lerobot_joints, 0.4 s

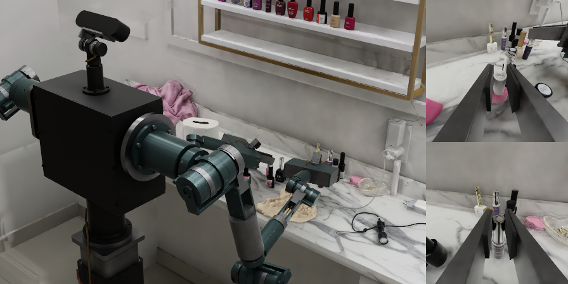R joints -79 83 84 -94 25 27 -16, 749 -234 84, 95 25 -21, 25 -97 0, 14. L joints -112 -104 151 -77 31 46 -48, 673 -76 79, 80 -46 -39, -50 -87 -1, 15. Torso joints 56. Base. Head 0 37. Camera -889 -1241 1061, 67 61 -43, 67 -74 0
{"right_j1.pos": -79.2, "right_j2.pos": 83.1, "right_j3.pos": 83.7, "right_j4.pos": -94.3, "right_j5.pos": 24.5, "right_j6.pos": 27.3, "right_j7.pos": -16.0, "right_grip.pos": 17, "left_j1.pos": -112.2, "left_j2.pos": -103.7, "left_j3.pos": 150.5, "left_j4.pos": -77.2, "left_j5.pos": 31.2, "left_j6.pos": 46.0, "left_j7.pos": -47.9, "left_grip.pos": 18, "t1.pos": 56.0, "forward.pos": 0.0, "left.pos": 0.0, "turn_left.pos": 0.0, "pan.pos": 0.0, "tilt.pos": 37.2}

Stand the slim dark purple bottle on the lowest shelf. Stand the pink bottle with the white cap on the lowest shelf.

{"right_j1.pos": -79.1, "right_j2.pos": 83.2, "right_j3.pos": 83.8, "right_j4.pos": -94.8, "right_j5.pos": 24.4, "right_j6.pos": 28.3, "right_j7.pos": -16.0, "right_grip.pos": 0, "left_j1.pos": -112.7, "left_j2.pos": -103.7, "left_j3.pos": 150.6, "left_j4.pos": -77.9, "left_j5.pos": 29.7, "left_j6.pos": 47.1, "left_j7.pos": -47.4, "left_grip.pos": 0, "t1.pos": 56.0, "forward.pos": -0.2, "left.pos": 0.0, "turn_left.pos": 0.0, "pan.pos": 0.0, "tilt.pos": 37.2}
